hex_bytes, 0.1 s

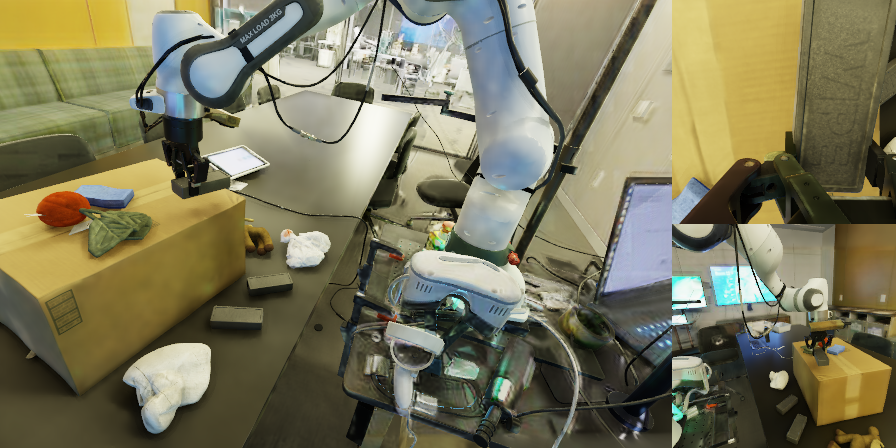R -292 372 685, -3 100 2, 80 3 -60, 45. Camera 691, 8 52 85, 99 -15 0

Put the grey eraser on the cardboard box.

80480B8557FA7F8807F19
